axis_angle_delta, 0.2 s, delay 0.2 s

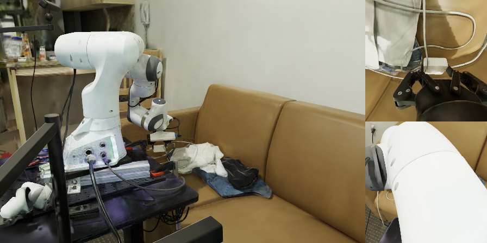R 491 549 80, 16 36 -92, -92 39 -1, 72. Camera -272 -900 752, 51 80 -30, 84 -54 0

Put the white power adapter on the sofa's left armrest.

position: -1.9 -1.6 12.8; rotation: 0.22 0.04 0.97 17.9; gripper: 3.1
